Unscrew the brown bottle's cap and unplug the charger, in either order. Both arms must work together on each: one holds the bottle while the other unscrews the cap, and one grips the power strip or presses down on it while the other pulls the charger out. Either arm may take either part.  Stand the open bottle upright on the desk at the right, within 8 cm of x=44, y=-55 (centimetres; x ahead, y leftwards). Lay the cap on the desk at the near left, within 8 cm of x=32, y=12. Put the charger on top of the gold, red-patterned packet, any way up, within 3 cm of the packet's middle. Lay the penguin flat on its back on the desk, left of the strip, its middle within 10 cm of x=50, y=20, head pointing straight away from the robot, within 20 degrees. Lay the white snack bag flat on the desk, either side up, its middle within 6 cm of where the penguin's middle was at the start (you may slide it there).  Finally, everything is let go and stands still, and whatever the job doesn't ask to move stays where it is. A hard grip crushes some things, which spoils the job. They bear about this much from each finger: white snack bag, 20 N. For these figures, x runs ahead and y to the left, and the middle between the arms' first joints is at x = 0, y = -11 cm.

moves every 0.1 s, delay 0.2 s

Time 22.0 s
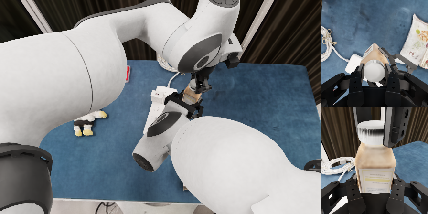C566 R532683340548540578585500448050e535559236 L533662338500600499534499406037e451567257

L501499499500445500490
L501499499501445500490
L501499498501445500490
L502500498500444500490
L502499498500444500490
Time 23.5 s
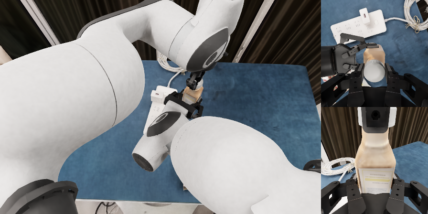C566 R531683340548540578585500448050e535559236 L532656339499600501553500585037e458563249

R503501500
hold
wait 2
R503500499 L496500499
R506500499 L492500499499501500490
R515500497500502500490 L481501498500503500490
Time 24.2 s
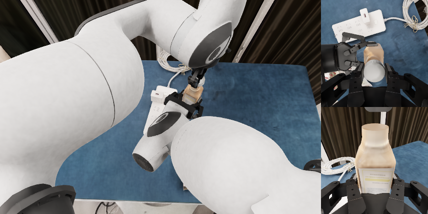C566 R532683340548540578585500448050e536559236 L533654339500600500552500585037e458562248

R521499495500504500490 L474502497500505499490
R529499493500505500490 L468504495500506499490
R532499492500506500490 L467505493500506499490
R535499491500506500490 L467507491500506500490
R535499491500506500490 L467508489501506500490
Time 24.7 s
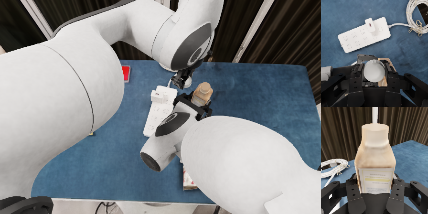C566 R542683337553541575582500442050e538558236 L521655338500600499559501581037e453559244

R534500491500506500490 L468510488501506500490
R534500491500506500490 L469511487501506499490
R534500492500506500490 L470512486500506499490
R534500492500506500490 L470512486500506499490
R535501492500506500490 L472512484500506500490
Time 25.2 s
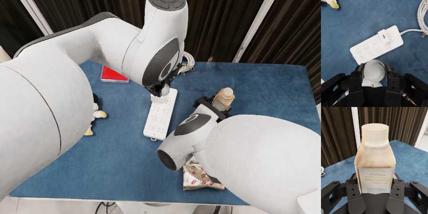C566 R560684333562541567574500433050e543557235 L504660332500600500568500574037e449554235

R534502492501505500490 L472513483501506500490
R534503491500506500490 L473514483501506500490
R534503491500506500490 L473515483501506499490
R534504492500506500490 L474516483500506499490
R534505492500506500490 L474516482500506500490
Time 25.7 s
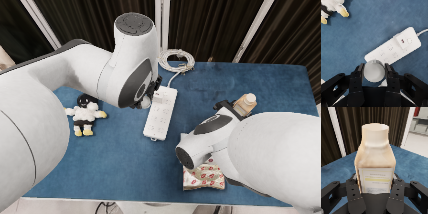C566 R578685328569541560565500424050e547556236 L489667324499600500576501566037e446551226

R534508492500506500490 L475517482500506500490
R532509493500506500490 L476517482501506499490
R531512494500505500490 L476518481501506499490
R532513494500505500490 L476518481501506500490
R528515495500504500490 L477519481501506500490
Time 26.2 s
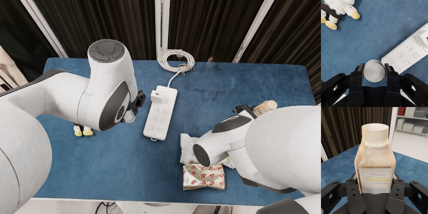C566 R595688323576540551556500417050e550558240 L476675315500600499582500557037e444550221

R523515496500503500490 L478519482501506500490
R514515498 L478520481500506500490
R510514499 L479520482500506500490
R505511499 L479522483501506499490
R502508500 L479523482501506499490
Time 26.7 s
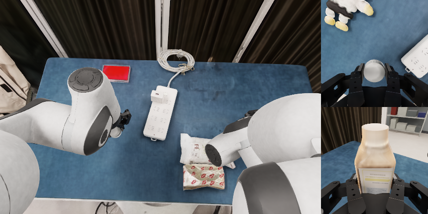C566 R607696321579540547551500414050e549562248 L464686305499600499588501547037e443549217

R500505501 L481525482501507500490
R500504501 L483525484500507500490
R501502501 L483527486500506500490
L482528487500506500490
R500500499500501501528 L485529489501506500490
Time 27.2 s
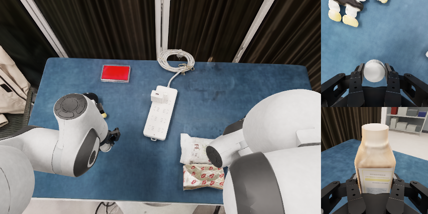C566 R608698321579540547551500414050e547564251 L454698296500600499593500536037e441550221

R500500499500501501528 L488529490501506500490
R500500500500500500528 L491525494501504500490
R500501499499500500521 L494521498501503500490
R498500497500500500511 L498512500
R496499496 L500507501
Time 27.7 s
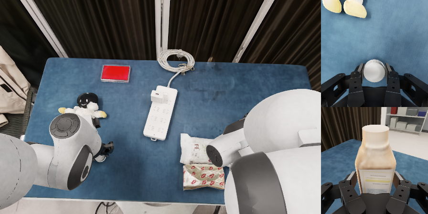C566 R608698321579540547551500414071e548564250 L448711291500600500596500527037e439553234

R488494493 L501501501500500500523
R483490490 L501500501500499500523
R481485488 L500501500500499500523
R485485489 L501501500500500500516
R489486491 L501501500500500500506
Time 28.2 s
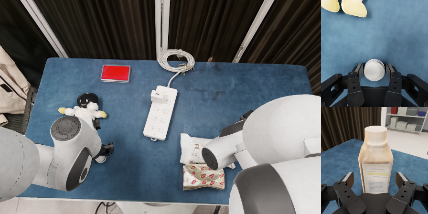C566 R604697319578541547551500414078e548562247 L447714291500600500596500527044e439554238

R493492494
R495493496
R495493497
R494491496
R495492496
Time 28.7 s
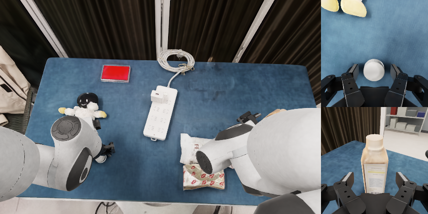C566 R599691315579540547551500414078e551557240 L447714291500600500596500527060e439555238

R497493496
R498496498
R497496498
R497495498
R497495498
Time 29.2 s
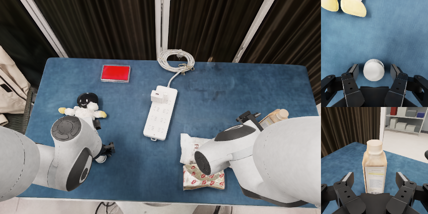C566 R597688314579540547551500414078e553555236 L447714291500600500596500527060e439555238

R499497498
hold
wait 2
R496499499499500500492 L500493500
R493499499499499501492 L500487500
R484497499498497502495 L501473501499502499500
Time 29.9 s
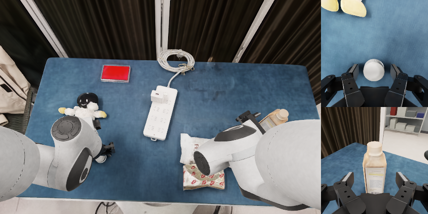C566 R596686314579541547551500414076e554554234 L447714291500600500596500527060e439554237

R479497498497495503500 L501465502499504497500
R484497498498497502500 L501475501499502497500
R481497499497496502500 L505480507499504495500
R472497501496494502500 L509481513499508494500
R462496503495492504500 L513474523498509491460
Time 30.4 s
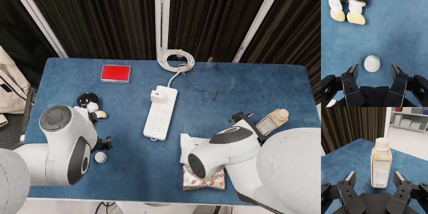C566 R588685313575545549556498417070e556553229 L448702293503600500597497523060e441550223

R465496502495493504500 L513476524498509491460
R467498505495493504500 L513484527498510490460
R465497507495493504500 L514488529498510490460
R465499508495493503500 L516489530498510490464
R466499508495493503500 L516490531498509491474
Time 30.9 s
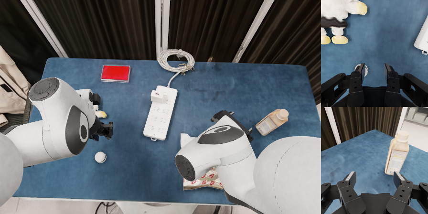C566 R571684316564553555567496426070e557551225 L454692305517598496598483507031e440550223

R466499509496493504500 L516492531498509491484
R465500510495493504500 L516493531498510490494
R467501510495493504500 L516494532499510490500
R466502511495493504500 L516494532499509490500
R466502511495493503500 L517495532498509490500
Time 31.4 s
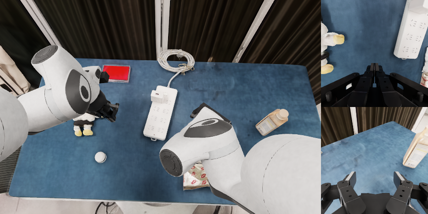C566 R554683320554561558576494435070e555551224 L461688319529595489595470492001e439553235

R466501512495493503500 L517496531498510490499
R466502512495493504500 L517497532498510490499
R467503512495493504500 L518498532499510490499
R468503513495493503500 L519498532499510490499
R466504513495493503500 L518499532498509490499
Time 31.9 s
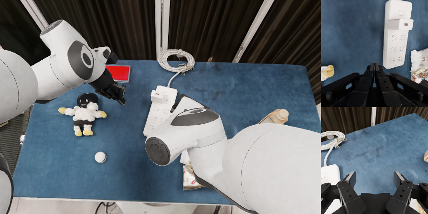C566 R535684326541570558585495447070e551553227 L470687337542588480585454476001e437562252

R466504513495493504500 L519499531498509490499
R467505513495493504500 L519500532498510490499
R468505514495492504500 L520502530499510491499
R468506515495492504500 L520503530498510491499
R470507514495493503500 L520504526499509491499
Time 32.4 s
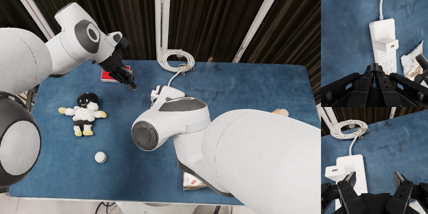C566 R519685332530577557591496458070e546555232 L479688351551581470573441465001e435575267

R474507512496495503500 L518504522499508492499
R480506509497496502500 L515503516499506494499
R486505507498496502500 L514503510499506495499
R490504506498497502500 L512503507500505495499
R491504505498498501500 L510503505500504495499
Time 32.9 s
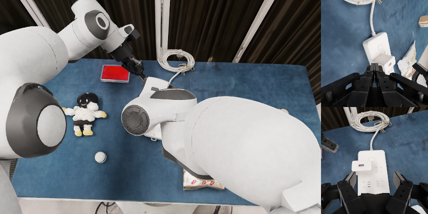C566 R504688338519582554595498470070e540559239 L488692363556573460559432457001e435594280

R493503504498499501500 L508501504500503496499
R494503503 L507500503500503497499
R496502503499498501500 L506499502500502497499
R496503503 L506500501500502497499
R496503503 L505500501500502497499
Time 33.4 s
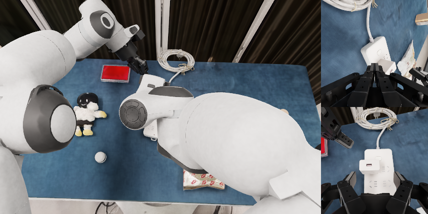C566 R500690340516584552596499472070e539561241 L493695364557570456553428454001e436603284

R495503503499499500500 L506501500500503497499
R496502503 L505499500500502498499
R499501502 L502497501
L501495501
L501495500
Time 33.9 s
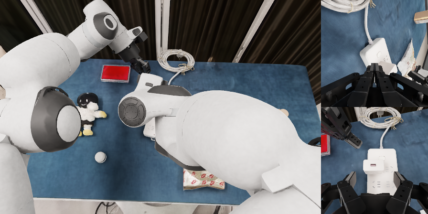C566 R499691341514584552597499474070e538562242 L495697364557568454550427453001e437606285

L501496500
L501496500
L500497500
L500498500
hold
hold
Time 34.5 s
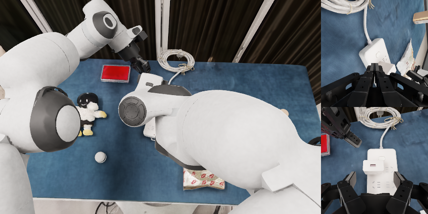C566 R499691341514585551597499474070e538562243 L495696365558568454549427453001e437606285

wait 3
R500503502 L503502498
R500507504 L505504497
R501515510 L512510493
R502521514 L517514490
R503523516 L520518488500501500499
R502522515 L518518488
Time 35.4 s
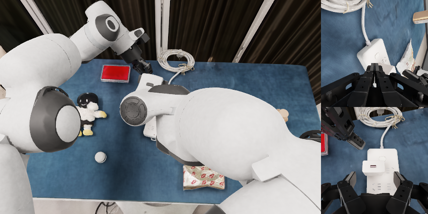C566 R499695343514585551597499474070e536564245 L498698362558567454549426453001e437606285

R501514511 L512515493
R501508507 L507514496
R501501503500499501460 L503510499
R500499502500499501460 L501510500
R501499501500500500460 L501509500
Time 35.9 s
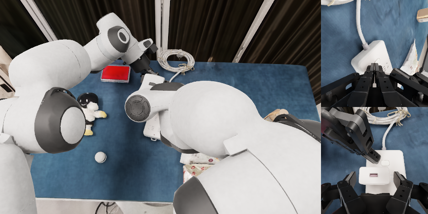C566 R500704348514585551597499474070e533571252 L504706358557567453548426453001e440606285

R500500500501500499460 L501510501
R500500500501500499460 L501510501
R501500500500500500460 L501510501
R501500500500500500460 L501510501
R501499500500500500460 L501510501
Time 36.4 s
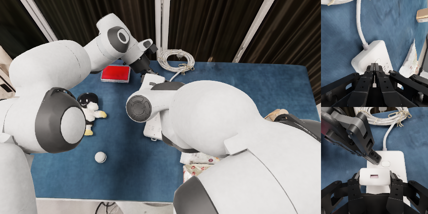C566 R500703349513585552597500475045e533571252 L504706358558567453548426453001e440607285

R501497500 L501510501
R501495500 L501510501
R501490500 L501510501
R500485500 L501510501
R500477499 L500510501
R499472498 L499511501
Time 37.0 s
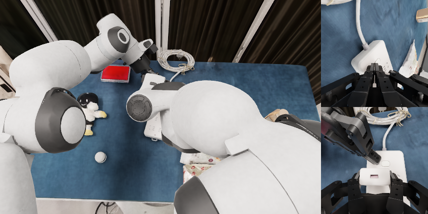C566 R501703348513585551597500475045e533570251 L505706357558566453547425453001e440607285

R503477491499500500490 L499510501
R506481486497500500490 L499510501
R510481478493500501490 L499510501
R512481474490500502490 L499510501
R516487469486499503490 L499505501
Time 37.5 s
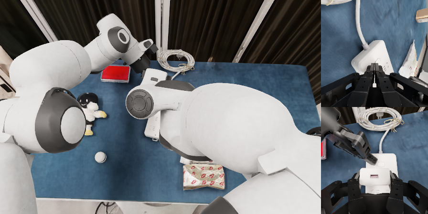C566 R502692345513586550597500475045e539563245 L505706357558566453547425453001e440607285

R516490469483498503490 L499500501
R517492467481498504490 L497487501501500501540
R516492468480499504490 L495475501501500501540
R516494467481499504490 L490465500500500501540
R517496469481498504490 L487467499500500501540
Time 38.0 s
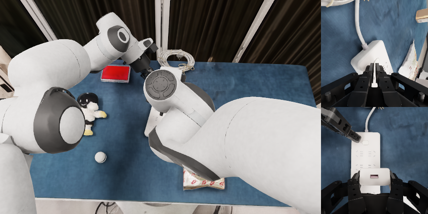C566 R511687329508597525597498477045e549556236 L504703358558567454548426452009e439605284

R517497469481498504490 L483471498500500500540
R518498469480499504490 L482472496500500500537
R517498470481499504490 L479473494500500500528
R517499471481498505490 L477475493500500500518
R517501470481498504490 L476478492500500500509
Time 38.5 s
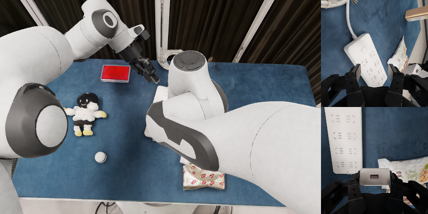C566 R520687313501599489598497479045e553553231 L496686357558568454548427452056e435594280

R518502471481499504490 L476480492
R517504473482499504490 L483487494
R518504473482499504490 L490492495
R518505473481498504490 L497498498
R517507473481498504490
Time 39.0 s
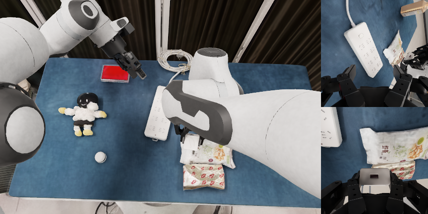C566 R530688296495590456598497483045e556555235 L485676354558568454548427452070e430585275

R516510474481499504490
R517512475481499504490
R514513478484499503490
R511514484488499502490
R507510488492499502490
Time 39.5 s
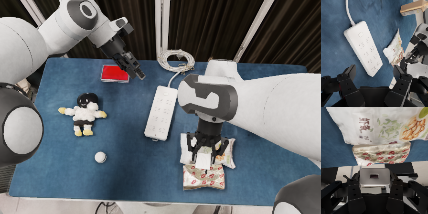C566 R539694281491569428599499486045e557560246 L484676354558568454548427452070e430585274

R505508492494499501490
R505508495496500501490
R504508495497500501490
R503507496497500501490
R502504498
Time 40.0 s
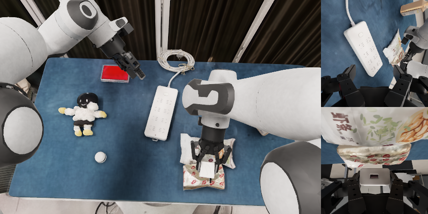C566 R543700275489559420599500487045e558566254 L485676354558568454548427452070e430585274

R501504499
R501504499
R501506499
R501506499
R501504500
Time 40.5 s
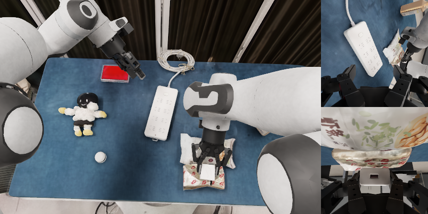C566 R543702274489557419599500486045e558567257 L485676354558568454548427452070e430585275

R501502501
hold
hold
hold
hold
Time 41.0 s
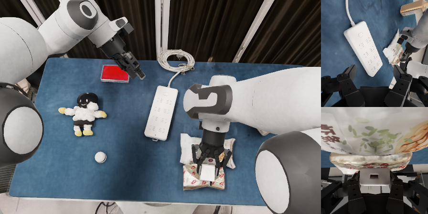C566 R544704274489557419599500486045e558568258 L485676354558568454548427452070e430585275

hold
hold
hold
R500500500500500500523
R500500500500500500523
R500500500500500500523
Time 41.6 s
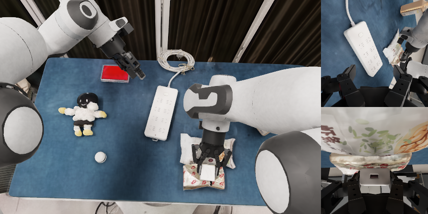C566 R544704274489558419599500487045e558568258 L485676354558568454548427452070e430585275

R500500500500500500515
R500496501502500500506
R500493502505500499500
R500485505512500498500
R501479505517500498500
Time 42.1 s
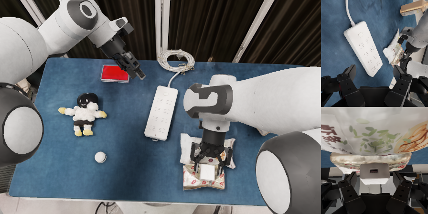C566 R544703274489559420599500487068e558567256 L485676354558568454548427452070e430585275

R501479506520499498500
R502483505521499498500
R503490507521500497500
R504492507520500497500
R506494509520499498464
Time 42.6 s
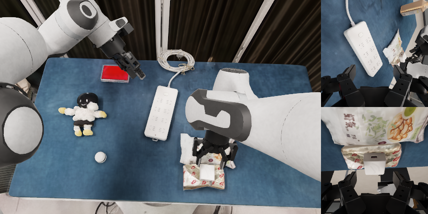C566 R544694279492581442599501488068e559555235 L485676354558568454548427452070e430585275

R506496510520499498464
R507498510520500498468
R506498509517500498478
R504500506512500499487
R503501505510500499500
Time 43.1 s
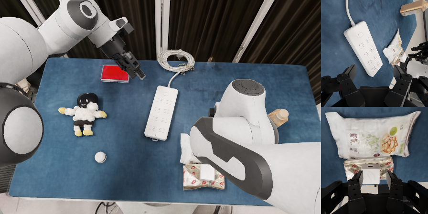C566 R548691285497597474599500489040e560549215 L485676354558568454548427452070e430585275

R503501506510500499500
R504500505510500499500
R504500504509500499500
R504500505508500499500
R503501504507500499500
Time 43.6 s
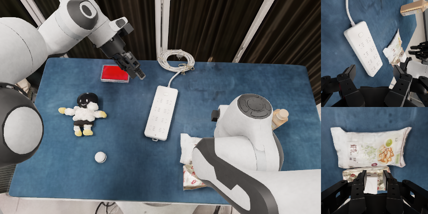C566 R550691288499600492599500490031e561548208 L485676354558568454548427452070e430585275

R502500502504500499500
hold
hold
hold
hold
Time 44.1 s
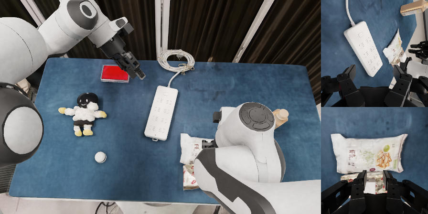C566 R551691290500600500600500490031e561548207 L485676354558568454548427452070e430585275

R499506497
R498512495
R497525494
R496533495
R497534498
R498529500
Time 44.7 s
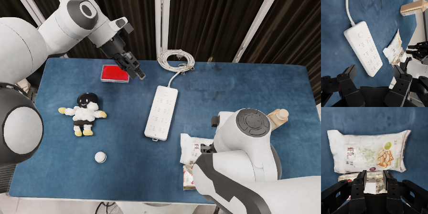C566 R550697287500600500599500490031e560549211 L485676354558568454548427452070e430585275

R500516502
R500509501
R501503504
R501502507
R503502515
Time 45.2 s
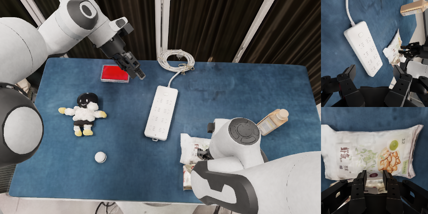C566 R550707287500600500599500490031e559551225 L485676354558568454548427452070e430585275

R504502520
R507502528
R508502533
R508502535
R508502535
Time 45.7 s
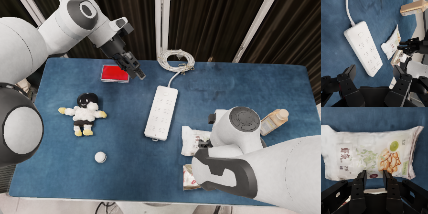C566 R551707295500600500599500490031e560552230 L485676354558568454548427452070e430585275

R507502534
R508503535
R508503535
R508503535
R508502535
